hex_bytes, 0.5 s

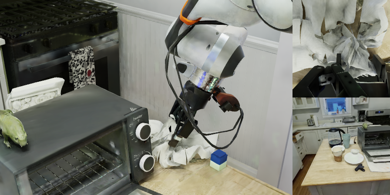R 66 582 901, -46 88 -12, 16 -5 -99, 54. Camera 660, 0 45 89, 100 0 0

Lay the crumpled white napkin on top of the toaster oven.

7A880675C7F38007FBD5F
